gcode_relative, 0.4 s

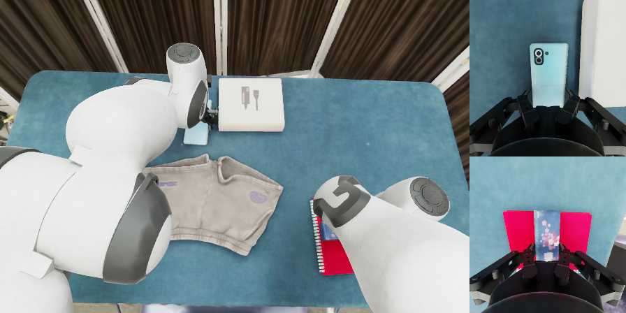R 387 -318 49, 0 -1 -100, -98 -19 1, 47. L 654 149 11, 0 0 -100, 6 -100 0, 70. Camera 221 0 857, 38 2 -93, 12 -99 2

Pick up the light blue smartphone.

T1 G91 G1 X-0.1 Y0.0 Z2.6 A0.0 B0.0 C0.0 S85.0
T2 G91 G1 X-3.0 Y1.2 Z23.5 A0.0 B0.0 C0.0 S51.0
